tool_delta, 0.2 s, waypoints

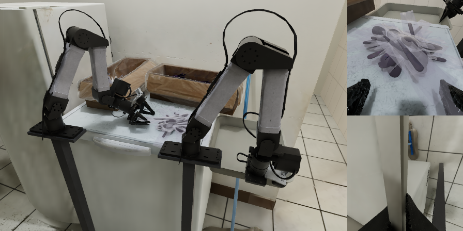R 290 595 573, 12 92 38, -30 40 -87, 10. L -109 502 857, 90 41 -15, -15 -3 -99, 94. Camera 542, 0 50 87, 100 0 0

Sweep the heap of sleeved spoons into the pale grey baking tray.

R497502503498499498490 L501491504504500501500
